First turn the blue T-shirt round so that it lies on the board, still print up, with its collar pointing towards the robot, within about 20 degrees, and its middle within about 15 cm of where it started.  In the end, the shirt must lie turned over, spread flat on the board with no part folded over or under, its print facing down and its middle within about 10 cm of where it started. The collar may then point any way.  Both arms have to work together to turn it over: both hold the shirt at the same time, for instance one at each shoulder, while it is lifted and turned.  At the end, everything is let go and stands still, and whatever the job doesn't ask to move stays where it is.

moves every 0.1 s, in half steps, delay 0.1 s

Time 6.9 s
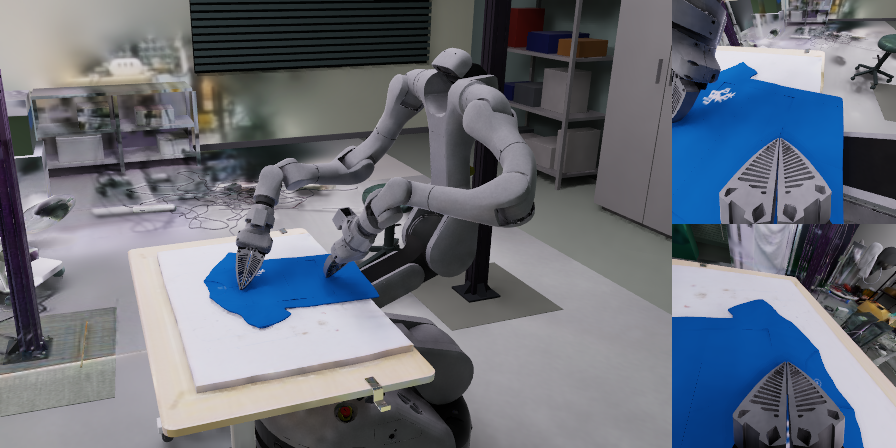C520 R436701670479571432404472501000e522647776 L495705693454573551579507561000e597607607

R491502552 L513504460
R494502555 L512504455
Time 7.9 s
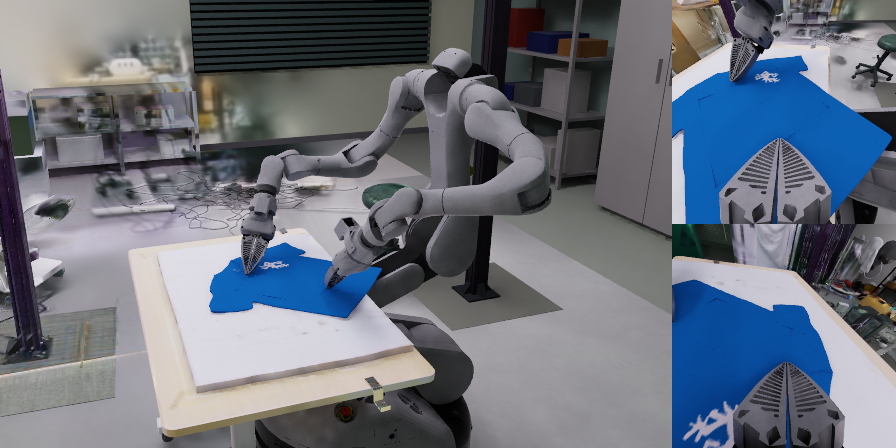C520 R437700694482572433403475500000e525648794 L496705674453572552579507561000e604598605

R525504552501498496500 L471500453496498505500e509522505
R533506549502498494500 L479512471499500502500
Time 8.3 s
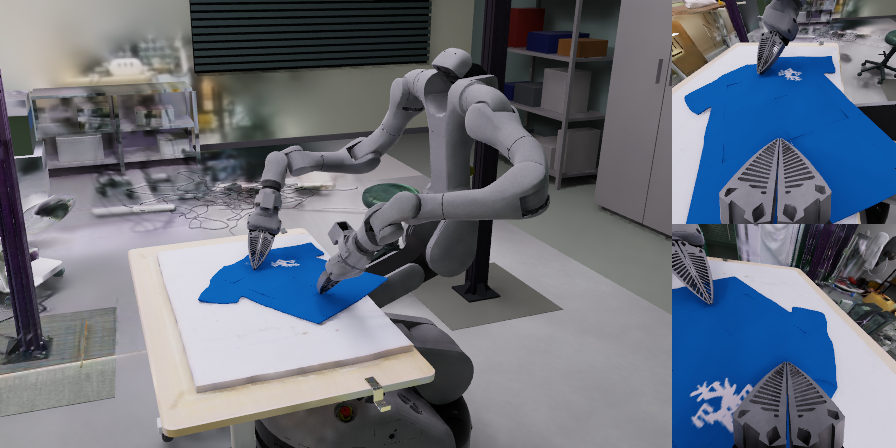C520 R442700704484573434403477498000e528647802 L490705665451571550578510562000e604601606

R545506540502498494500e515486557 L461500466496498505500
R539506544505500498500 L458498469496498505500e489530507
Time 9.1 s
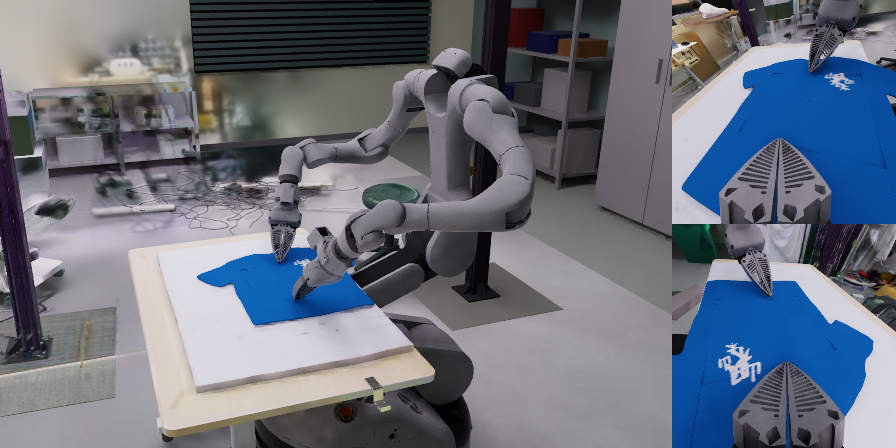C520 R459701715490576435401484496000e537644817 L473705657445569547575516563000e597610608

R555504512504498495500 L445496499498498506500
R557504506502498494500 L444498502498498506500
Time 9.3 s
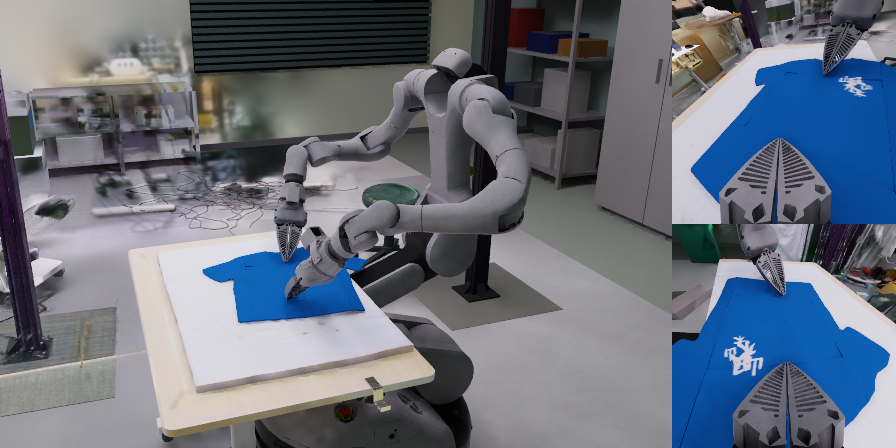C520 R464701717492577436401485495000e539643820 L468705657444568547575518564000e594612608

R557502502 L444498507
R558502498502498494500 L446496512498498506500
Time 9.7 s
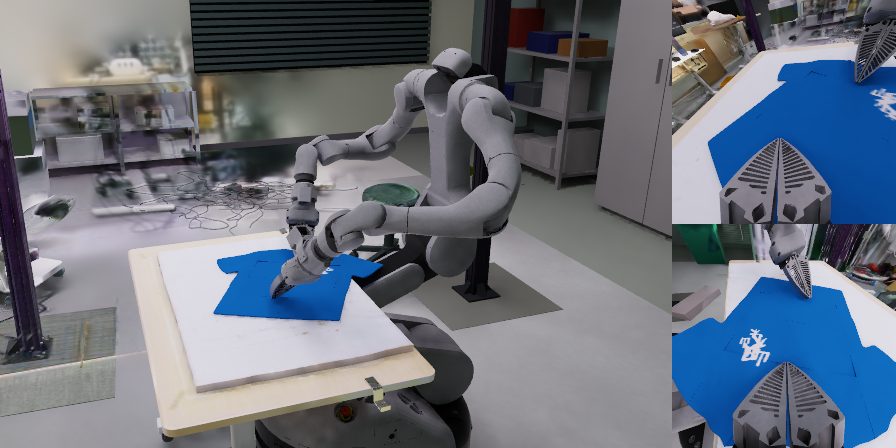C520 R474701716495577437401488494000e543642823 L458704659441567546574521564000e587616611

R552502485501498496500 L449498524499498504500
R554502482 L449496528
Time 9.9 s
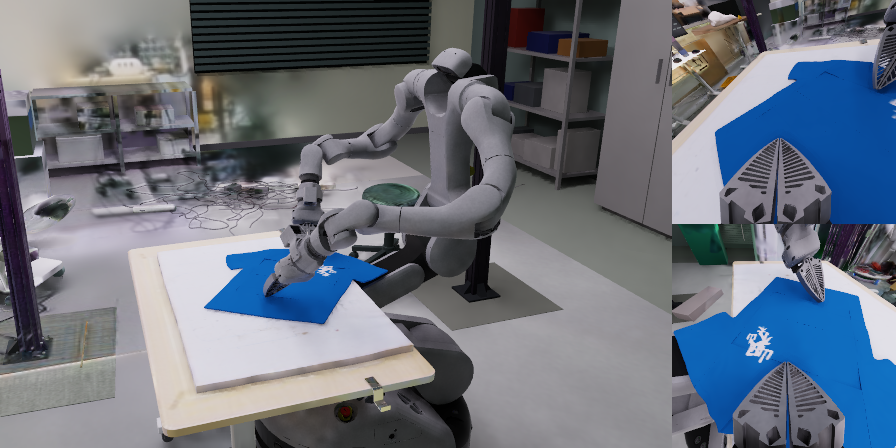C520 R478701715495578437401489494000e544642824 L454704660441567545573521565000e584617612

R548500475501498496500 L455498530499500504500
R545500472 L456496533
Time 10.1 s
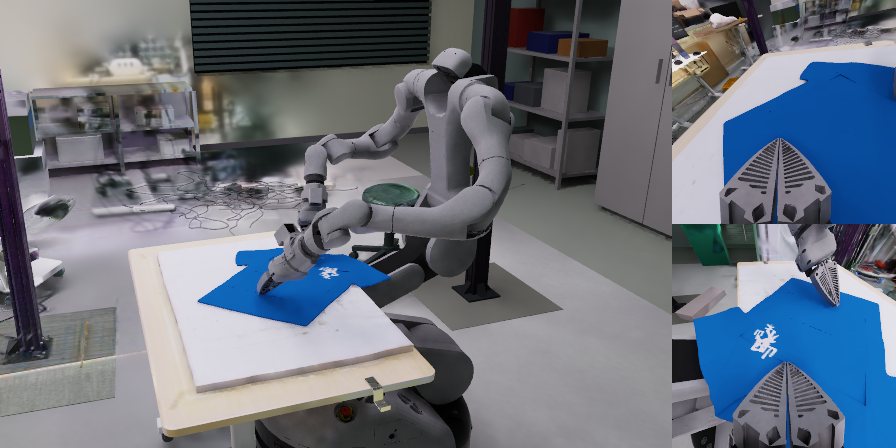C520 R484701713497578438401491493000e545642825 L449704664440566545573522565000e579619614

R536498471501500498500 L459498536497498503500
R536496466501500496500 L460498538
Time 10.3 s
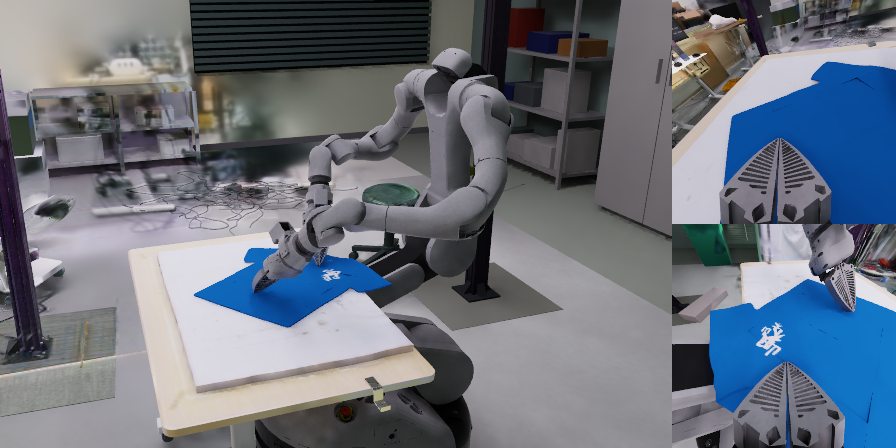C520 R488701710498578438401491492000e546643824 L445704667440566545573523565000e575620615

R533494463 L465498542
R530492460 L469498542499500504500
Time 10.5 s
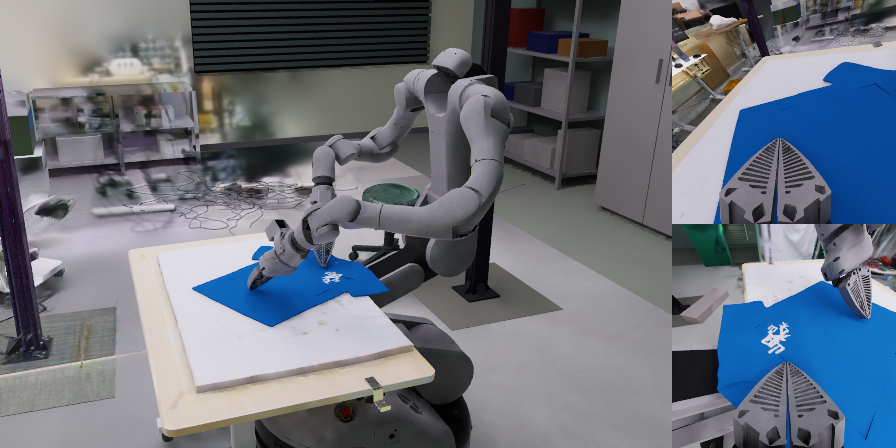C520 R491701708499579439401492492000e546644823 L442704670439566544572523565000e573621617

R514492475 L480498525
R507492477 L485500522
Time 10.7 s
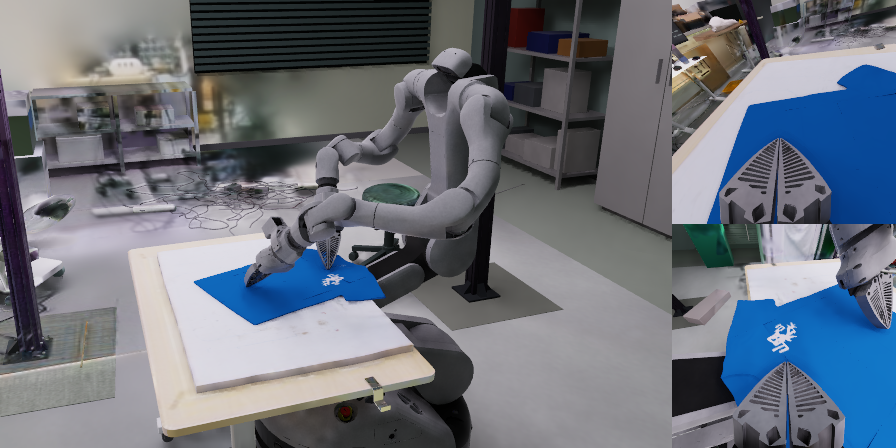C520 R495701704500579439401494492000e545645820 L439704676439566544572524565000e570622619

R507496477 L487502523
R507494475 L488500526
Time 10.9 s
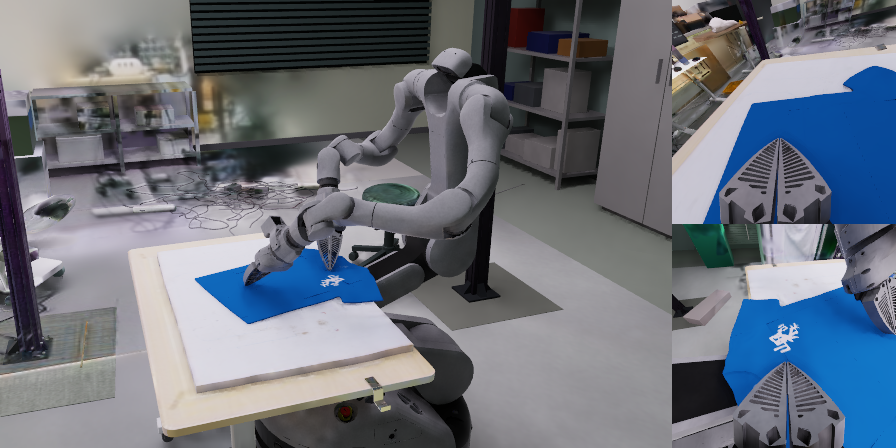C520 R496701702500579439401494492000e545646819 L438704678438565544572524565000e569623620

R503494482 L489500517
R500494483 L493500514
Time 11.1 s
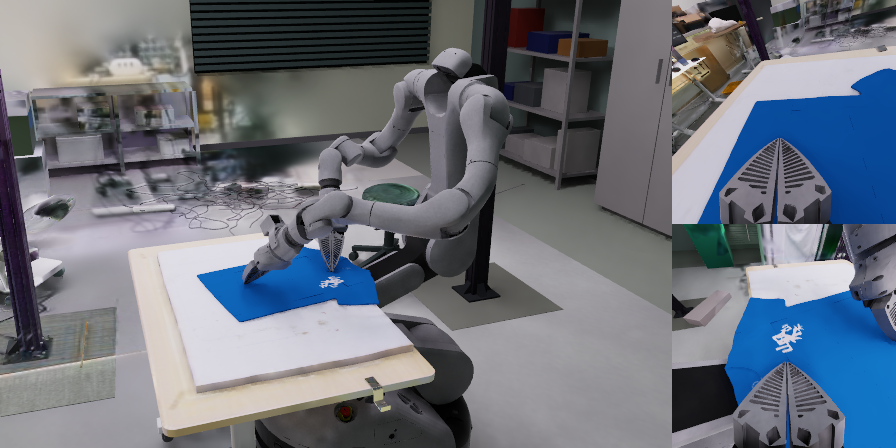C520 R498701700500579439401494492000e545646818 L437704680438565544572524565000e567623621

R497494484 L493502512
R497494486 L494502511
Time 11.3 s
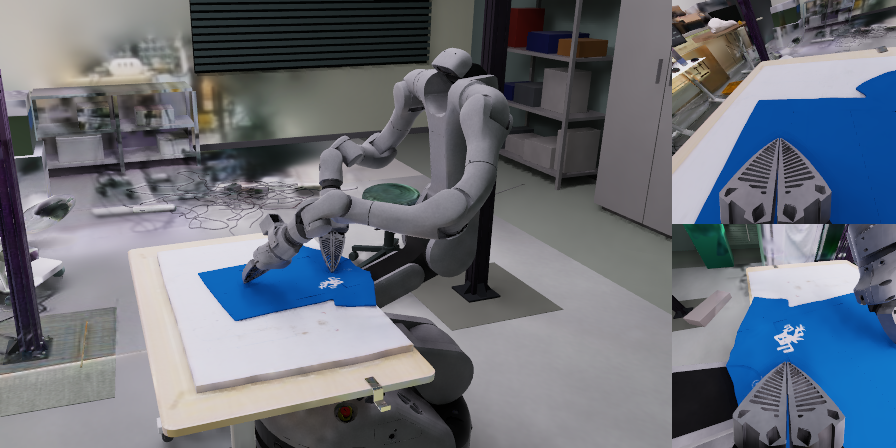C520 R498701699500579439401494492000e544647817 L437704682438565544572524565000e567623622

R495494490 L494500511
R495496490 L495502509
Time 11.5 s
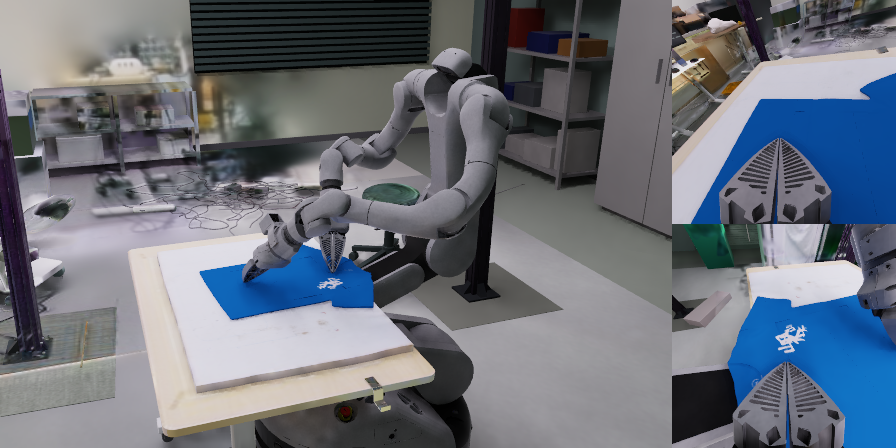C520 R498701698500579439401494492000e544647816 L436704683438565544572524565000e566624622

R495496490 L495502509
R496496488 L495502507
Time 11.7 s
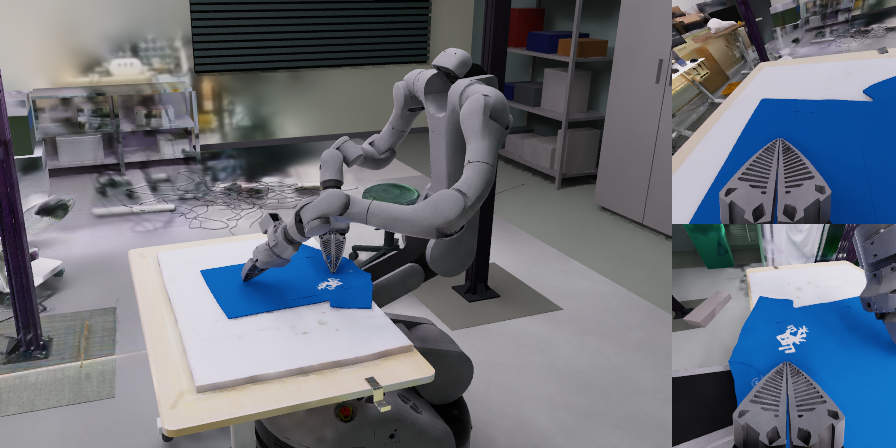C520 R499701697500579439401494492000e544648815 L436704684438565544572524565000e565624623

R496496492 L497502503
R495496496
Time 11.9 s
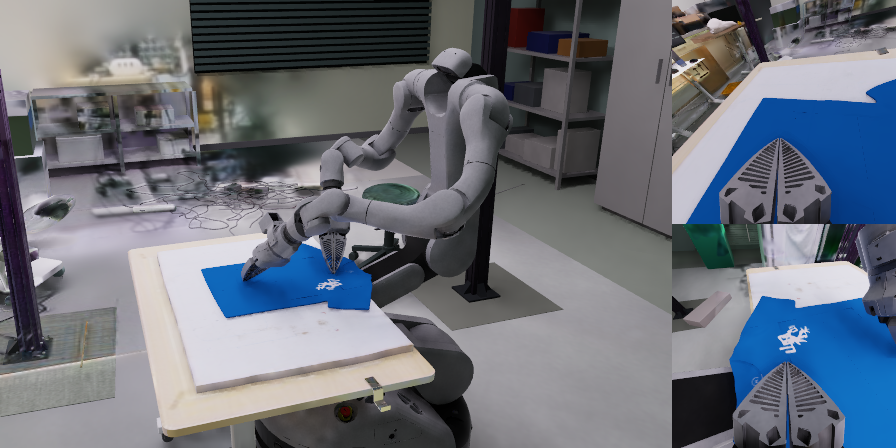C520 R499701696500579439401494492000e544648815 L436704685438565544572524565000e565624623

R494498498
R494498498
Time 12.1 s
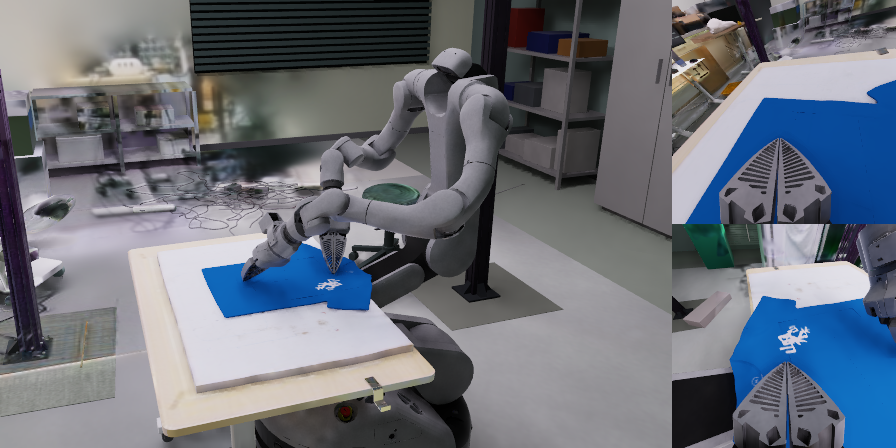C520 R499701696500579439401494492000e543648814 L436704685438565544572524565000e565624623

R494498500
R500500500 L500500500
hold
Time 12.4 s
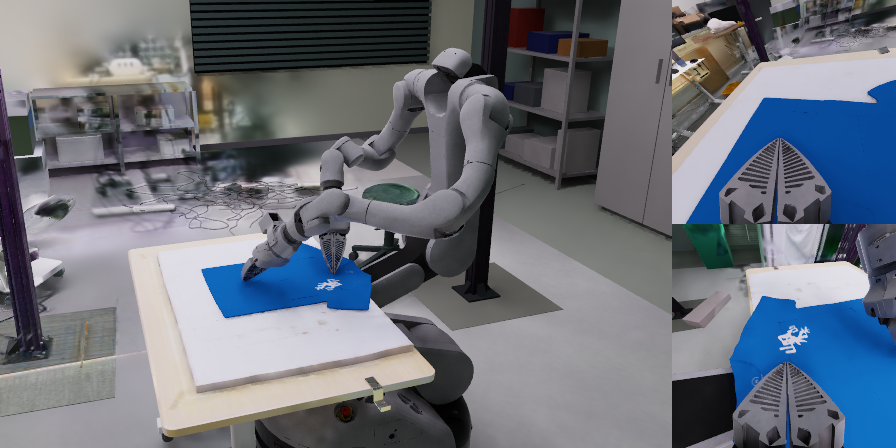C520 R499701696500579439401494492000e544648814 L436704685438565544572525565000e565624623

hold
hold
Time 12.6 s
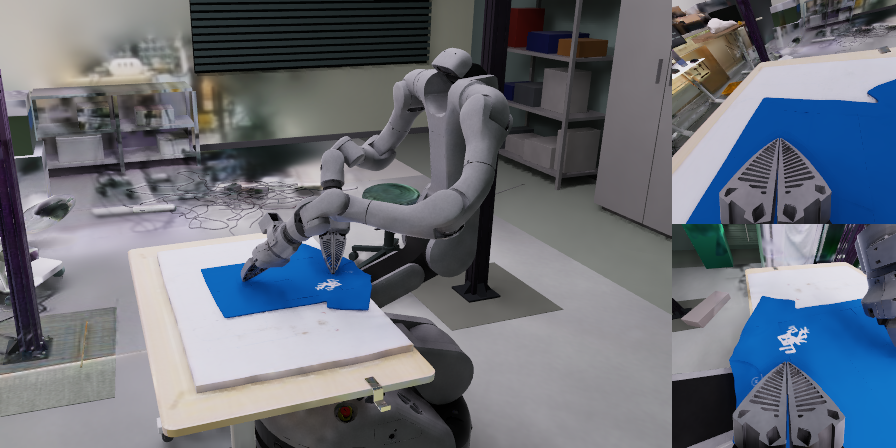C520 R498701696499579438401493492000e544648814 L436704685438565543572525565000e565624623

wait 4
R497482503501500498514 L501484496500500500514
R493466508501500498505 L502466490500500500505
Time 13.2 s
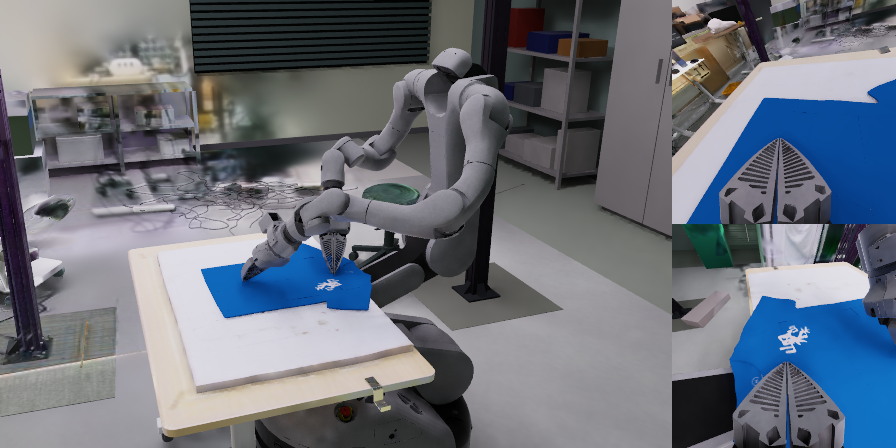C520 R499700696499579439401493492001e544648815 L436704685438565543572525565000e565624623

R468450524504498501507 L503450463499500497507
R449444541505498504500 L507440441495502496500
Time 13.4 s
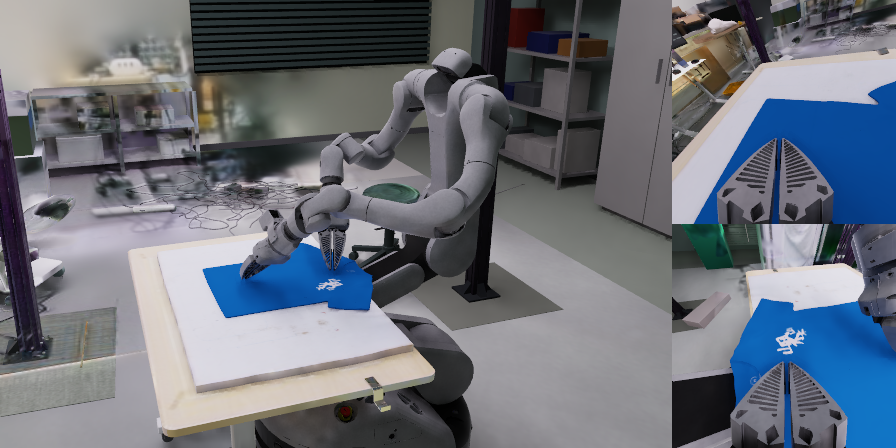C520 R498698696500579439401494492006e542648814 L436702684438566543572526565006e565624623

R410454547512498509510 L504448416488502493509
R391468545517496511508 L501458404482502491508
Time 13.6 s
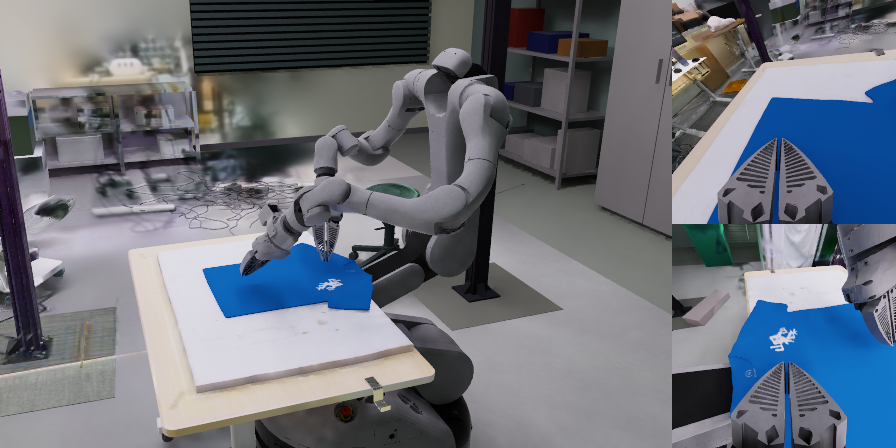C520 R491692701499581441401492491007e535644816 L437696677440568542573525563006e566619619

R367478536521496512509 L498472403478504490510
R358482526522496515506 L493480404476504489507
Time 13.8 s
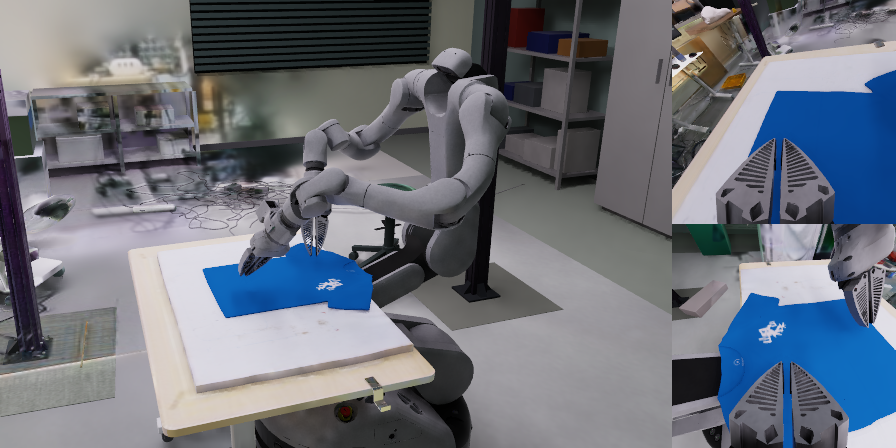C520 R482690705498584446401490488013e526640815 L438694668443573538575527561012e564613616

R346482513523496519508 L488484412475504486508
R345482504525494520506e386422456 L485486420473504486506
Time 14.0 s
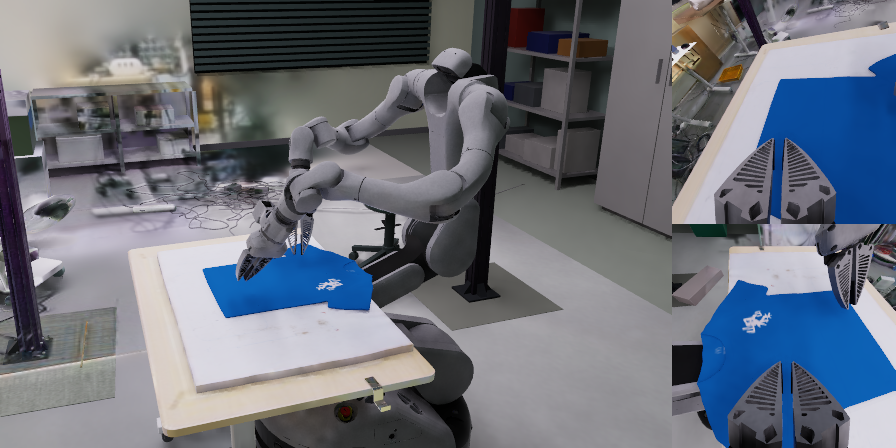C520 R469691708495588454402487485017e516635813 L439694659448579532578528557017e561608615

R347482492525494518507e389418442 L479486430473504486507
R336472488524496522505 L478488438473504486505
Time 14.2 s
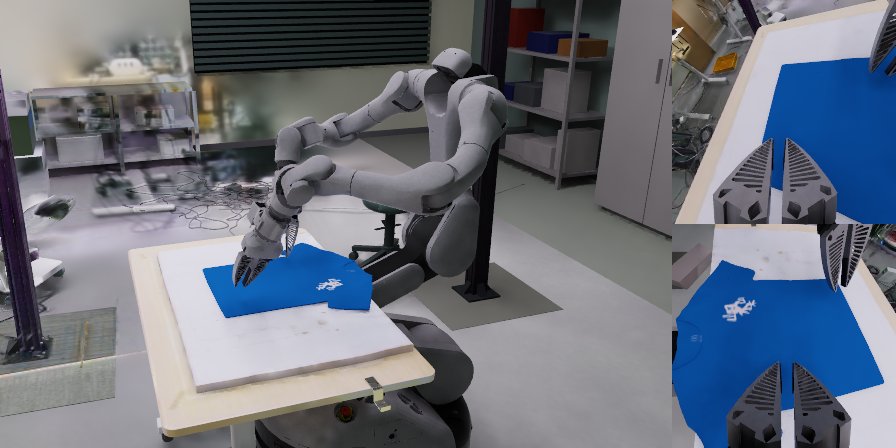C520 R457692709493592463403485481021e507629808 L439694651453585525580528553020e556602616

R343474476523494519505 L476490444473506486506
R356484470523492517500 L475492448474506484500
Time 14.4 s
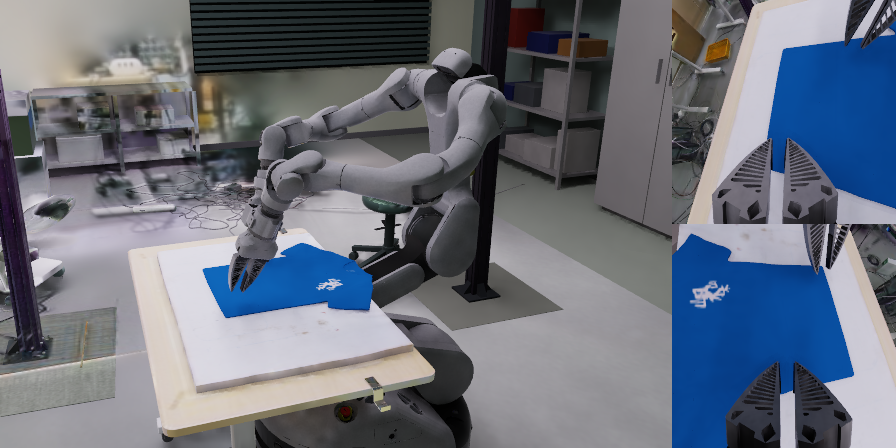C520 R442692709487595471405480477024e498622800 L438695644459590517583529548023e550598619

R360490463524492515500e441432382 L471494457476508485505e427436552
R366494459525490514500e454428365 L469496463476508485500e424438566
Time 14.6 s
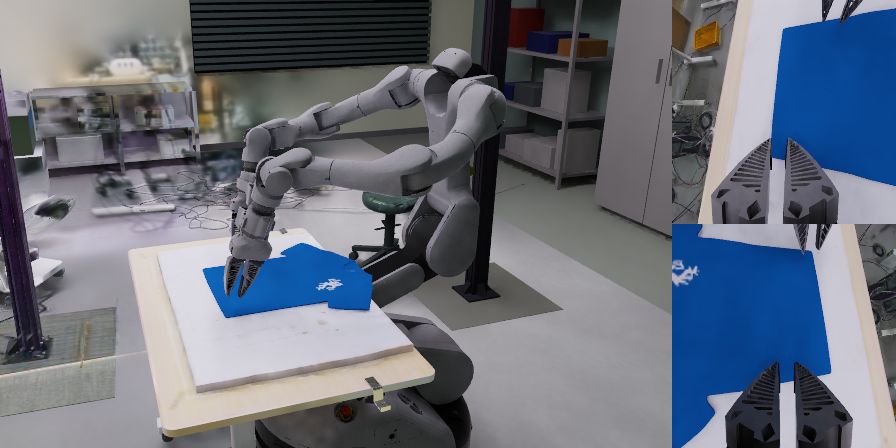C520 R432692708484596478406478474026e494619793 L437695639464593511585528545026e545594621

R377486458520492514500 L466492470481506489500
R400492459517494513500 L469498480485506490500
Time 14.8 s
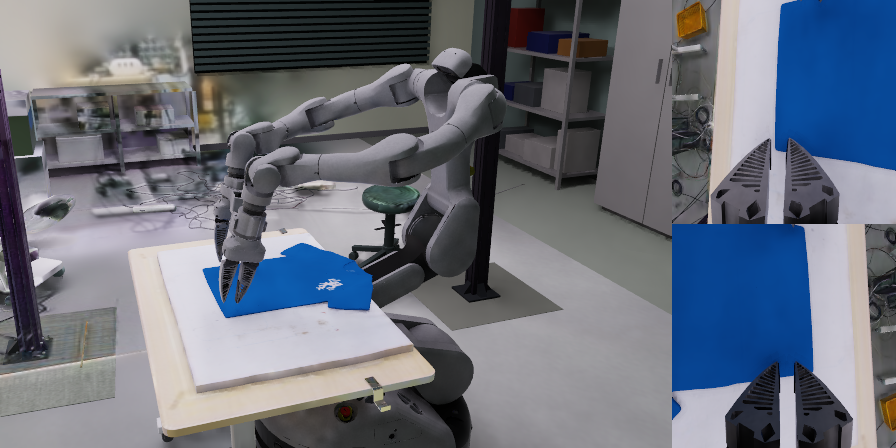C520 R419695706481597487408478469026e489612780 L436697634470595504588526541027e537589627

R435504467510496508500 L478508490490504492500
R459508474507496505500 L482510497493504495500
